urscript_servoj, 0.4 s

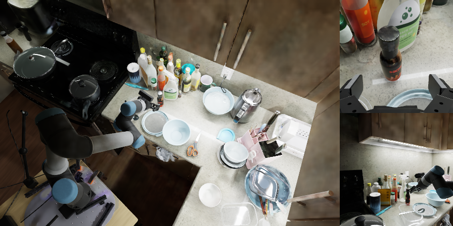R joints -192 -66 113 -181 -79 -11, 706 30 158, 70 4 -71, 5 -100 0, 80. Camera 232 -497 1392, 35 29 -89, 65 -76 1
servoj([-3.3559, -1.1440, 1.9651, -3.1560, -1.3844, -0.1937])
rq_move(15)

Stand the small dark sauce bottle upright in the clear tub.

servoj([-3.3243, -0.9639, 1.8338, -3.2080, -1.4070, -0.1700])
